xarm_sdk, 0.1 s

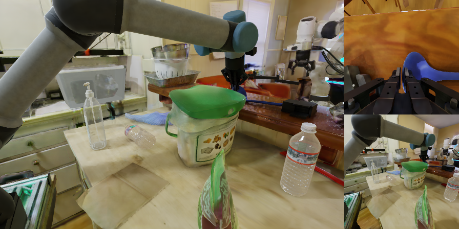R 887 58 211, 37 21 -91, 17 -97 -16, 6. Camera 244 -499 378, 47 82 -34, 86 -50 -2
arm.set_servo_cartesian([886.9, 57.6, 211.3, -170.1, -23.2, 5.8])
arm.set_gripper_position(59)

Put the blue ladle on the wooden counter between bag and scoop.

arm.set_gripper_position(300)
